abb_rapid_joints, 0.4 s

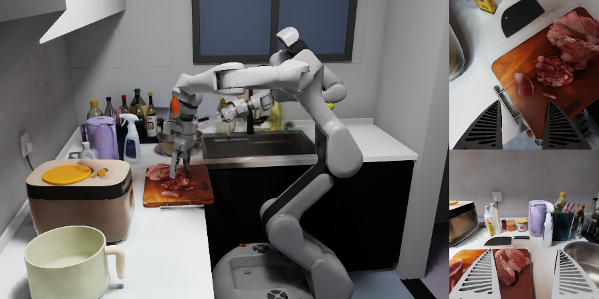R joints -125 4 12 -168 9 -24 6, 362 -267 244, 94 0 -35, -1 -100 -2, 119. L joints -51 41 110 -107 -145 52 50, 472 73 143, 15 -10 -98, -56 -83 0, 89. Base. Camera 470 1772 855, -10 -93 -34, -99 11 0
T_ROB_R: MoveAbsJ [-125.0,4.0,11.9,-168.4,9.5,-23.7,6.4], vmax, fine, tool0;
T_ROB_R: g_MoveTo 119.0;
T_ROB_L: MoveAbsJ [-50.7,41.1,110.0,-106.9,-145.4,51.6,50.3], vmax, fine, tool0;
T_ROB_L: g_MoveTo 89.2;
Set_base [0.0,0.0,0.0];

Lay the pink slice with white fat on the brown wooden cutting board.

T_ROB_L: MoveAbsJ [-50.7,41.1,110.0,-106.9,-145.7,52.0,50.4], vmax, fine, tool0;
T_ROB_L: g_MoveTo 90.5;
